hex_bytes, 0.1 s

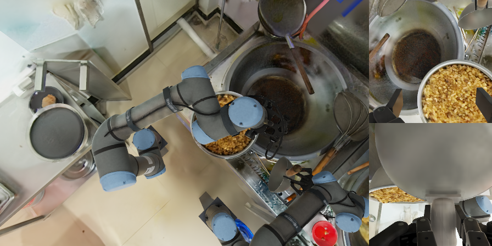R 499 1097 -38, -74 53 41, -49 0 -87, 30. L 289 798 165, 47 88 11, -43 33 -84, 87. Camera 1380, 0 98 19, 100 0 0

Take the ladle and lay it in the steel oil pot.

7C27FD81B83980781FFFF84A7FD7ED7E680B835005
